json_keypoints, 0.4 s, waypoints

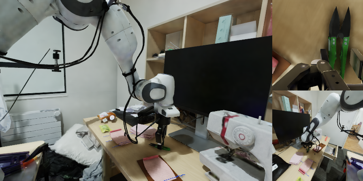R 634 -31 16, -1 0 -100, 84 55 -1, 35. Camera 206 -477 374, 52 84 -15, 85 -52 3
{"arm": {"points": [635.1, -31.3, 136.1, 611.3, -46.1, 16.3, 657.0, -16.3, 16.0]}}

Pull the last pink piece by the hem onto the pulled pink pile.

{"arm": {"points": [625.2, -37.1, 161.1, 602.6, -51.5, 41.2, 646.7, -22.8, 41.0]}}
